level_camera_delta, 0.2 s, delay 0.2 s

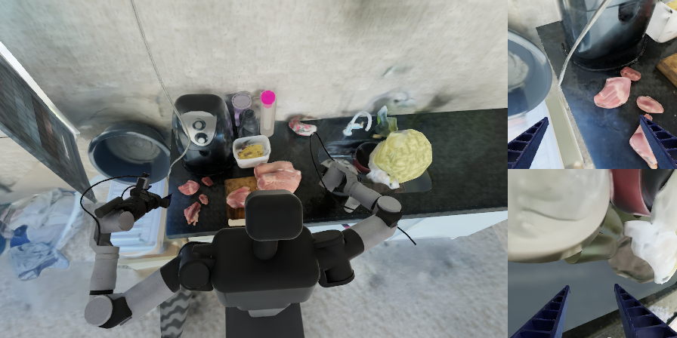R 504 1229 621, 56 78 27, 75 -62 23, 52. L -404 1041 510, 27 58 76, 94 0 -34, 103. Camera 1222, 0 86 51, 100 1 0

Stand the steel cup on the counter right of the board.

R527535514491514503499
